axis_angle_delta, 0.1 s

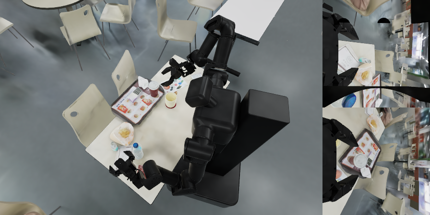R 373 -315 189, 75 19 -64, 24 -97 0, 107. L 458 328 140, 74 -35 -57, -40 -92 3, 108. Camera 92 585 1312, 15 -50 -85, -96 -29 0

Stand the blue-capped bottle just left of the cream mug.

right position: 0.0 0.0 0.0; rotation: -0.50 -0.78 -0.37 0.1; gripper: 10.8
left position: -5.1 -1.4 4.6; rotation: 0.16 -0.03 -0.99 13.6
